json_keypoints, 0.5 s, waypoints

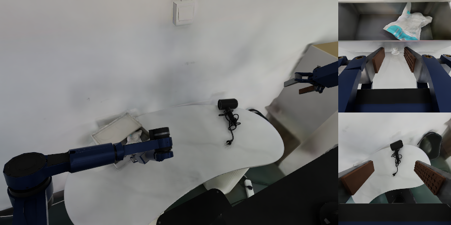R 294 -447 378, 59 9 -80, -43 -81 -41, 75. L 473 208 42, 60 22 -77, 35 -94 1, 41. Camera 18 237 799, 62 -29 -73, -42 -91 0
{"right": {"points": [222.9, -458.3, 474.8, 314.0, -408.8, 397.7, 273.2, -485.9, 359.1]}, "left": {"points": [400.7, 181.7, 134.3, 483.6, 179.3, 42.4, 462.0, 236.6, 41.8]}}

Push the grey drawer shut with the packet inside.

{"right": {"points": [237.5, -444.7, 463.9, 327.4, -391.2, 388.2, 289.8, -469.4, 348.4]}, "left": {"points": [426.3, 191.2, 133.1, 509.3, 189.4, 41.3, 487.4, 246.6, 40.8]}}
